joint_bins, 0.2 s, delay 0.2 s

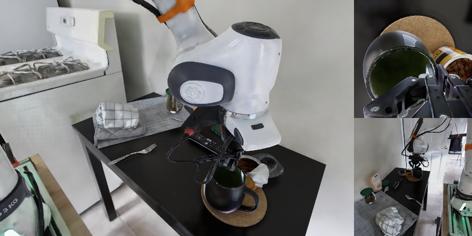R joints -15 12 -17 -138 27 156 25, 447 -283 110, 19 3 -98, 97 14 19, 7. Camera 88 -417 480, 62 58 -53, 69 -72 1

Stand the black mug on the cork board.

128 128 128 128 126 129 131 85
